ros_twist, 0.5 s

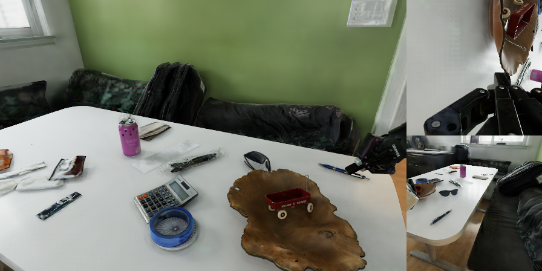R 409 -37 88, 54 60 -59, 39 45 81, 0. Camera 249 570 433, 70 -57 -43, -64 -77 -2

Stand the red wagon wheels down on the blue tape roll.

twist: {linear: {x: 0.014, y: 0.028, z: 0.032}, angular: {x: -0.12, y: -0.02, z: 0.28}}
gripper: {position: 0.040}
